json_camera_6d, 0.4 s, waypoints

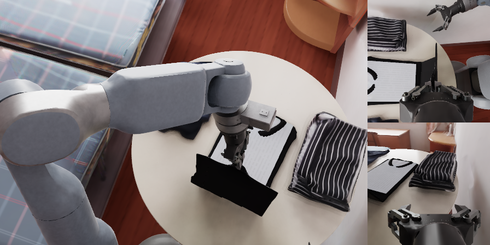R 423 363 1015, 13 -53 84, 99 14 -6, 103. L 142 111 878, 20 62 76, -45 75 -49, 9. Camera 1187, 0 -36 -93
{"right": {"position": [0.423, 0.363, 1.015], "rotation": [0.085, -0.834, -0.545, 0.988, 0.139, -0.060], "gripper": 0.103}, "left": {"position": [0.142, 0.111, 0.878], "rotation": [0.871, 0.242, -0.427, -0.447, 0.750, -0.487], "gripper": 0.009}}

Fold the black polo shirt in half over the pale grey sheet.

{"right": {"position": [0.423, 0.363, 1.015], "rotation": [0.085, -0.834, -0.545, 0.988, 0.139, -0.060], "gripper": 0.103}, "left": {"position": [0.195, 0.026, 0.945], "rotation": [0.875, 0.234, -0.425, -0.437, 0.760, -0.481], "gripper": 0.000}}
